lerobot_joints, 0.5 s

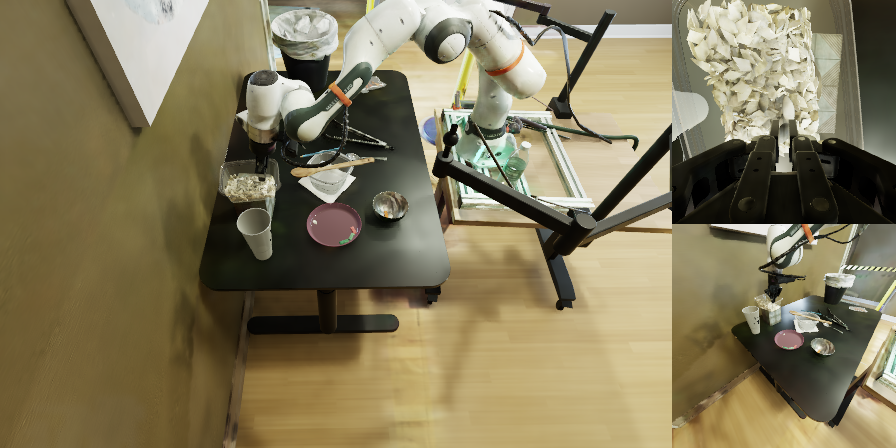R joints 22 47 -3 -78 0 134 18, 737 259 181, 16 3 -99, 3 -100 -2, 11. Camera 464 1075 1037, 3 -60 -80, -100 -5 0
{"j1.pos": 22.0, "j2.pos": 46.9, "j3.pos": -3.1, "j4.pos": -77.8, "j5.pos": -0.4, "j6.pos": 134.1, "j7.pos": 17.7, "grip.pos": 13}

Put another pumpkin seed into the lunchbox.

{"j1.pos": 21.5, "j2.pos": 46.8, "j3.pos": -2.4, "j4.pos": -77.9, "j5.pos": 1.0, "j6.pos": 136.4, "j7.pos": 18.4, "grip.pos": 0}
